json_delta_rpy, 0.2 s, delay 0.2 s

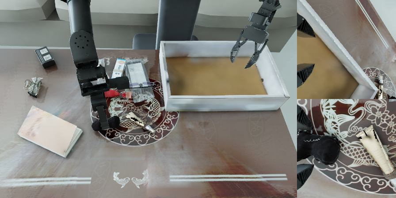R 520 -319 26, 33 10 -94, 89 29 34, 63. L 335 215 192, 50 -30 -81, -64 -76 -11, 50. Camera 934 -165 864, -54 2 -84, 0 100 3

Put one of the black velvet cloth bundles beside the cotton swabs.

{"right": {"rotation": {"roll": 0.1, "pitch": -0.1, "yaw": 0.0}, "grip": 0.42}, "left": {"grip": 0.54}}
